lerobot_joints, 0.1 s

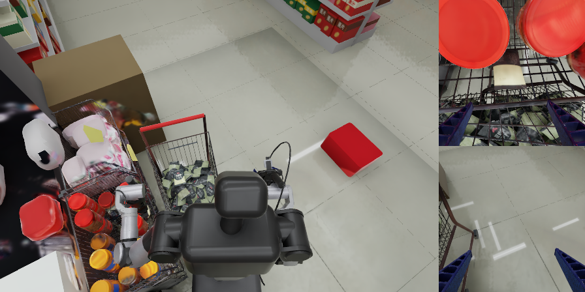R joints 2 -9 0 -120 -13 57 -94, 434 -231 211, 79 10 -60, 13 -99 1, 103. L joints 6 37 19 -106 39 97 -21, 229 456 149, 2 8 -100, 89 46 5, 93. Camera -167 39 1485, 51 -1 -86, -1 -100 0
{"right_j1.pos": 2.3, "right_j2.pos": -9.0, "right_j3.pos": 0.5, "right_j4.pos": -119.8, "right_j5.pos": -12.6, "right_j6.pos": 56.9, "right_j7.pos": -94.4, "right_grip.pos": 100, "left_j1.pos": 6.3, "left_j2.pos": 37.3, "left_j3.pos": 19.3, "left_j4.pos": -105.7, "left_j5.pos": 38.7, "left_j6.pos": 96.8, "left_j7.pos": -20.6, "left_grip.pos": 90}

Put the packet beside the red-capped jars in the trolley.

{"right_j1.pos": 2.3, "right_j2.pos": -9.0, "right_j3.pos": 0.5, "right_j4.pos": -119.8, "right_j5.pos": -12.6, "right_j6.pos": 56.9, "right_j7.pos": -94.4, "right_grip.pos": 100, "left_j1.pos": 6.3, "left_j2.pos": 37.2, "left_j3.pos": 19.2, "left_j4.pos": -105.6, "left_j5.pos": 38.7, "left_j6.pos": 96.7, "left_j7.pos": -20.5, "left_grip.pos": 91}
